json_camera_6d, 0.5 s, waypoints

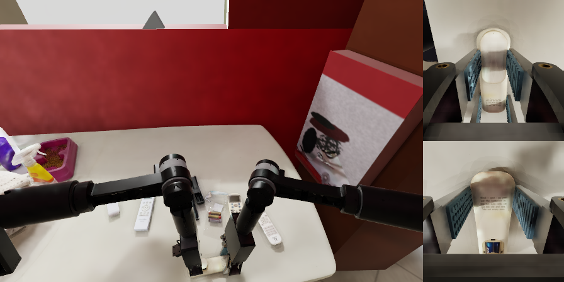R 46 388 648, -18 78 60, 17 62 -76, 43. L -45 372 615, 6 77 64, -17 -62 76, 28. Base. Camera 730, 0 -77 -64
{"right": {"position": [0.046, 0.388, 0.648], "rotation": [0.969, 0.034, 0.243, 0.170, 0.622, -0.764], "gripper": 0.043}, "left": {"position": [-0.045, 0.372, 0.615], "rotation": [-0.984, 0.152, -0.093, -0.169, -0.625, 0.762], "gripper": 0.028}, "base": [0.000, 0.000, 0.000]}

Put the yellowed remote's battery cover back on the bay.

{"right": {"position": [0.046, 0.388, 0.648], "rotation": [0.970, 0.035, 0.242, 0.169, 0.622, -0.765], "gripper": 0.000}, "left": {"position": [-0.044, 0.376, 0.618], "rotation": [-0.984, 0.152, -0.093, -0.169, -0.624, 0.763], "gripper": 0.022}, "base": [0.000, 0.000, 0.000]}
